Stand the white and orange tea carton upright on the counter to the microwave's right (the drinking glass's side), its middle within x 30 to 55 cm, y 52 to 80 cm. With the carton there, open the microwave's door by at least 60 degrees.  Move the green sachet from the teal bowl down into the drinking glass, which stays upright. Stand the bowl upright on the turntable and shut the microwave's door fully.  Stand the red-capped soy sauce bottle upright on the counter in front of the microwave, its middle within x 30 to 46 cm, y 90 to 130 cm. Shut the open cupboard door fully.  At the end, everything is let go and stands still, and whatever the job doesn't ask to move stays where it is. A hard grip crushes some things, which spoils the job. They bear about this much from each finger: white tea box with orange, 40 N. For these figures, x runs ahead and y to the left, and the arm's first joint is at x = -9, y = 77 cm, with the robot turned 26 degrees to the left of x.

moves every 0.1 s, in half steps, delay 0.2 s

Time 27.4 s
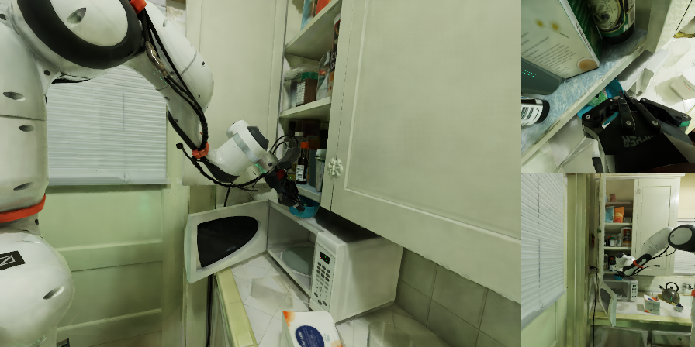C507 R537551424569572504469535411006e432467325

R400482427
R398484421
R416486431
R434488440
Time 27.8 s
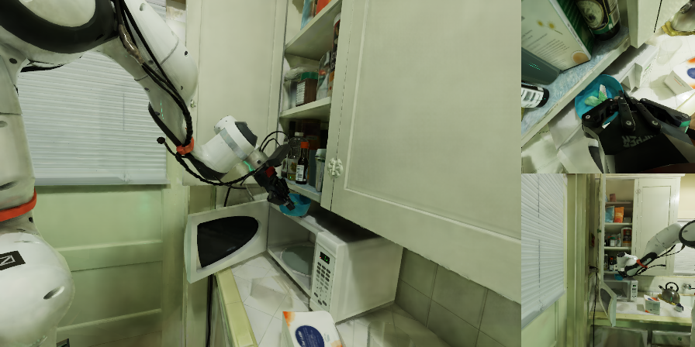C507 R526550418569572506470535412006e426466318

R457492456
R476494469
R488496478
R492496484
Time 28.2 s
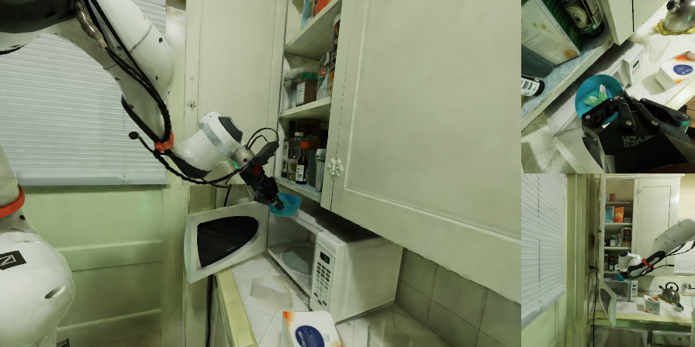C507 R519549413569572506470536412006e422465310

R493496486
R493494486
R494494489
R495494491
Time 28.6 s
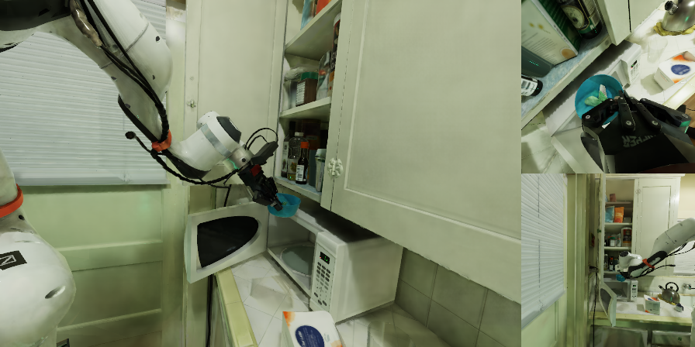C507 R519549412569572505469535411006e421465309

R498498495
hold
hold
hold
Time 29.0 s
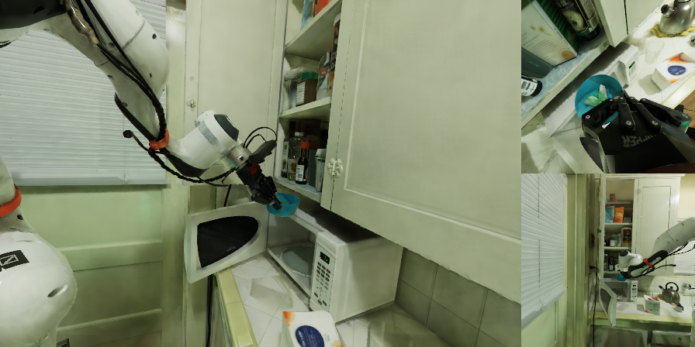C507 R518548411569572504469534411006e421465308

hold
hold
hold
R500520494499496502495
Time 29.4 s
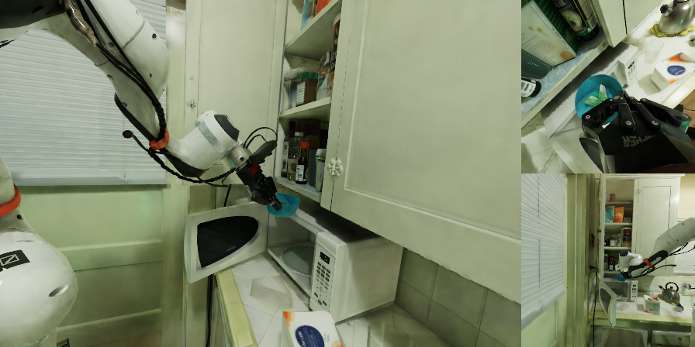C507 R518548411569572503468534412006e421465308

R502540486497494501495
R502588468496486500495
R502626458497480503495
R500658448496478505495
R496672442496476505495
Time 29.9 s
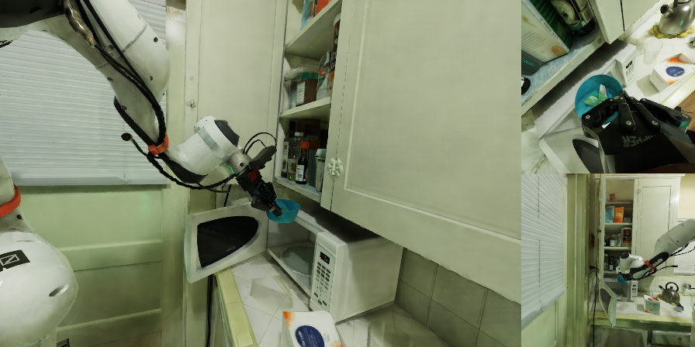C507 R518557407569572504473532409006e422465309

R486674449496478505495
R477676456497478507495
R470676464497480507495
R465676470496480509495
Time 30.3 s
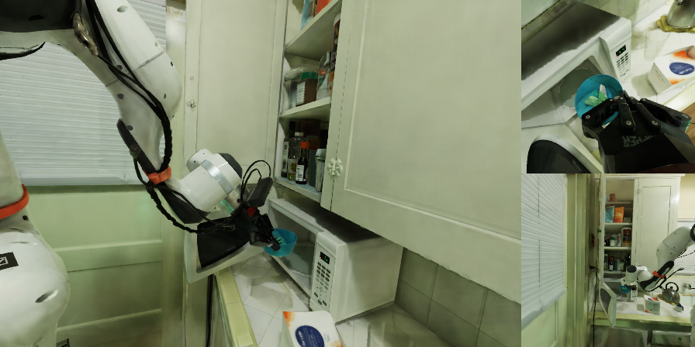C507 R517582397569572509484528405006e426466314

R465670475496484509495
R466664477498486510495
R475632487498490510495
R484602498501494509495
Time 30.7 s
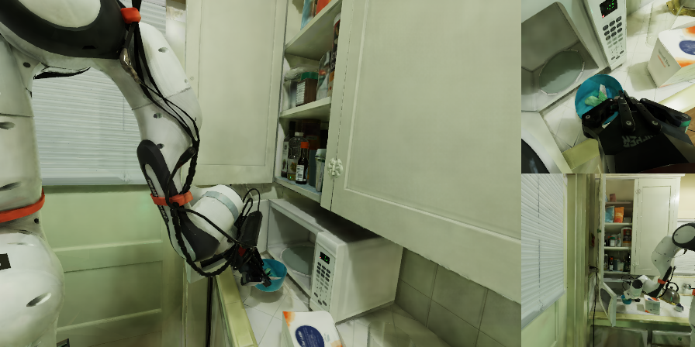C507 R511606391568572514493525403006e434468325

R496566509501498507495
R503542514
R505524515
R505514513
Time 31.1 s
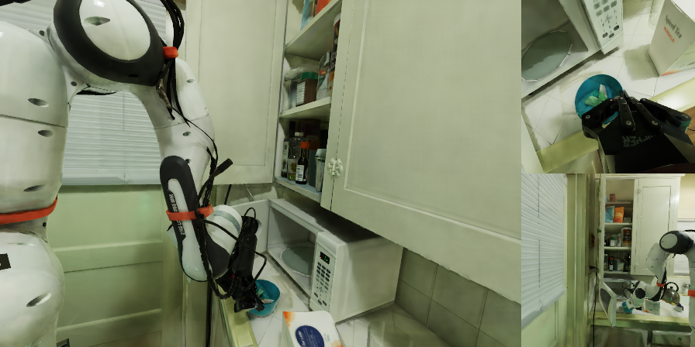C507 R509618389565574515494524403006e440471333

R503510508
R501510507
R502510505
R502510505
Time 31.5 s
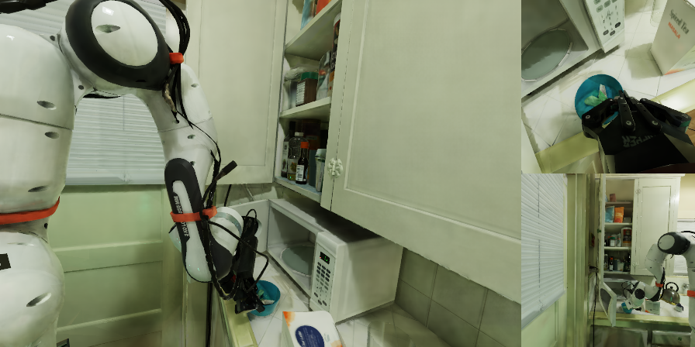C507 R509618390565574515494525403006e441472335

R502510505
R502510501
R500508500
R499508497
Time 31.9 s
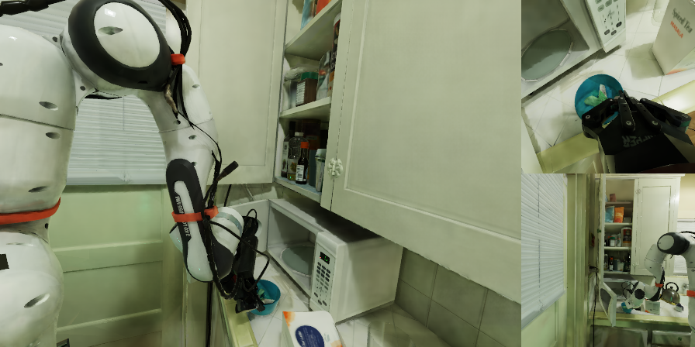C507 R510618391565574516494525403006e441472335

R497508497
R495508496
R495508496
R495508496
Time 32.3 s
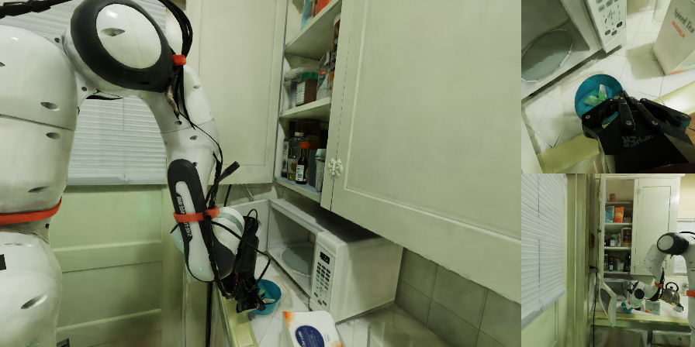C507 R510618391565574516494525403006e442472335

R495508496
R495508496
R495508496497500501515
R495508496497500501515
R495508496497500501514
R500498500500500500505
R504488506
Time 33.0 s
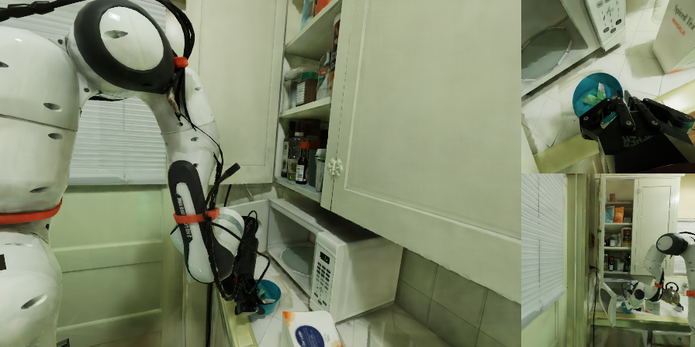C507 R509621390564575514494524403021e442472336

R505482509
R502484505
R499486502
R497488501
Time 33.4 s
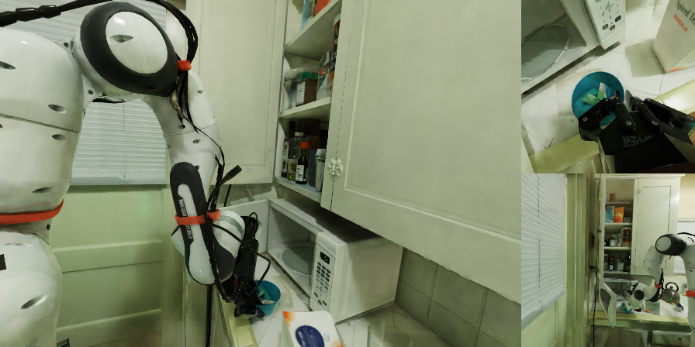C507 R510621390564575515494524403021e443473337

R498490499
R496494498
R490488494
R484482491
